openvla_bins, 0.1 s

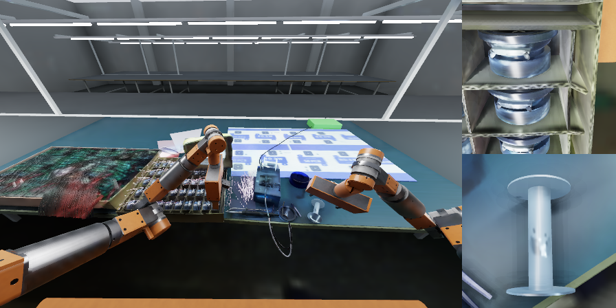R 376 181 596, 26 40 88, 83 37 -42, 88. L -57 174 610, 0 83 56, -3 56 -83, 88. Base. Camera 612, 0 -83 -56

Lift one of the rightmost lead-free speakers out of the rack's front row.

129 128 129 127 129 129 255 128 129 128 128 128 128 255 128 128 128
